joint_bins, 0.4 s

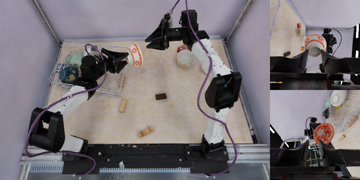R joints 15 115 112 -24 -65 59, 428 -27 335, 13 98 -18, 6 -18 -98, 39. L joints -17 80 49 26 23 -86, 387 85 276, 76 -65 -10, 6 -9 99, 48. Camera -162 16 957, 48 3 -88, 0 -100 -3

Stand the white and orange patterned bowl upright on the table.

143 127 122 141 152 137 116 128 128 128 129 129 127 17
